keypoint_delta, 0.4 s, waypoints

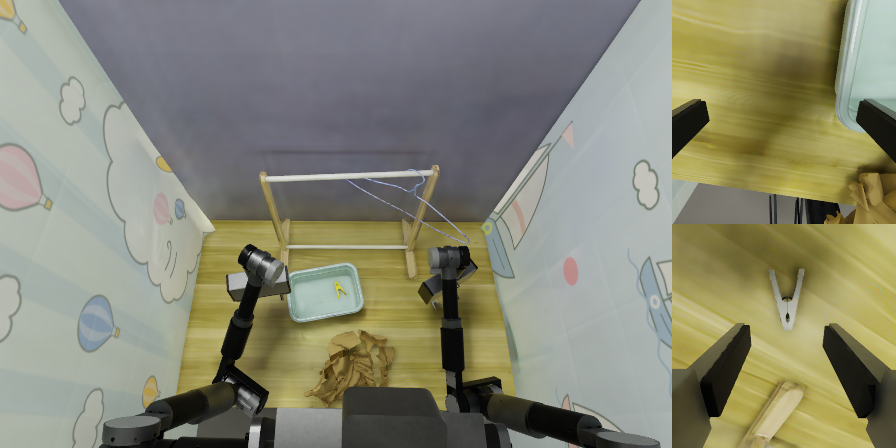R 292 1224 377, 0 100 0, -86 0 -51, 39. L -211 1153 340, -2 100 -5, 99 3 17, 82. Camera 1307, -1 89 45, 100 1 0

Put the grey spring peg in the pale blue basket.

R497568500496500499506500501 L502499499504500501495500501
